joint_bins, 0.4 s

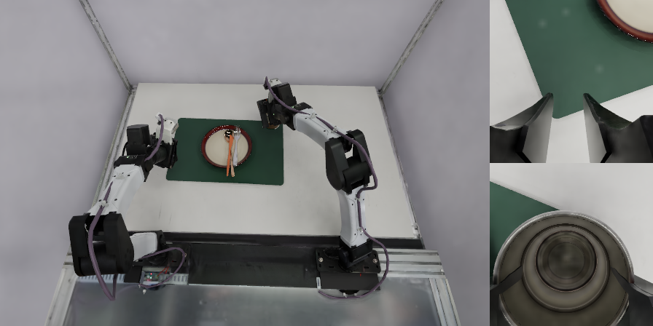R joints 26 125 98 -18 4 3, 513 -68 92, 67 25 -70, 35 -94 1, 71. L joints 4 69 41 -16 19 17, 319 287 120, 69 -27 -67, -36 -93 0, 27. Camera -166 15 950, 49 2 -87, 3 -100 -1

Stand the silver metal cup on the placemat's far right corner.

128 136 111 153 128 128 180 128 128 128 128 128 128 76
